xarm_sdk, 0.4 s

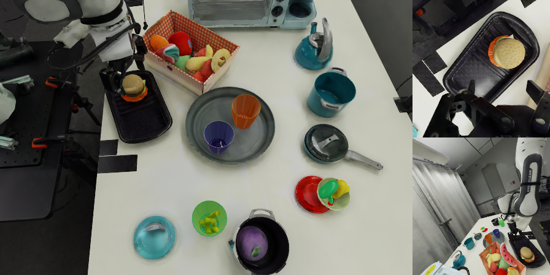R 401 13 115, 0 0 -100, 54 84 0, 88. Camera 559 -465 692, 4 45 -89, 100 -9 0
arm.set_servo_cartesian([401.0, 13.4, 115.3, 179.9, -0.2, 147.7])
arm.set_gripper_position(847)

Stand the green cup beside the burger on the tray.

arm.set_servo_cartesian([417.3, -45.1, 126.2, 178.2, -0.3, 148.7])
arm.set_gripper_position(435)
